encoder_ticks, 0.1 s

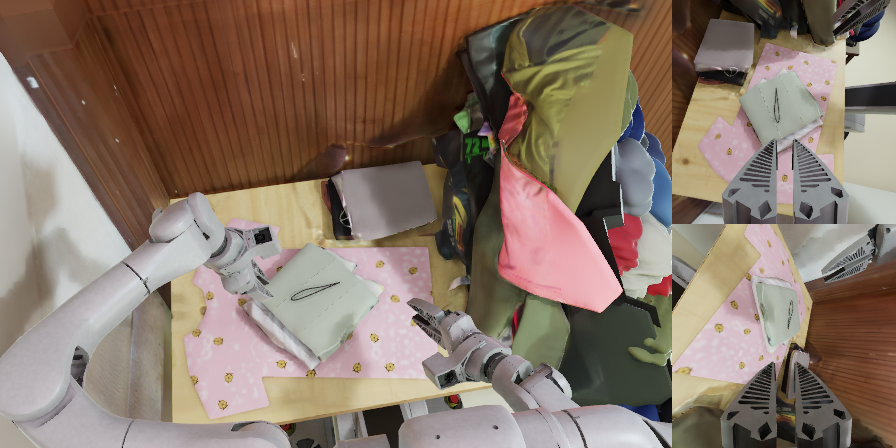R joints -107 -71 -28 -167 -71 -48 40, 348 -84 184, 74 34 -58, 52 24 82, 33. L joints -43 76 117 -124 -36 49 -58, 440 222 206, 4 -27 -96, -99 -15 0, 27. Camera -90 151 1303, 52 -8 -85, -16 -99 -1
833,1236,1729,146,1243,1498,2502,33,1557,2912,3382,633,1638,2606,1383,27

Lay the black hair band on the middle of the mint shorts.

done
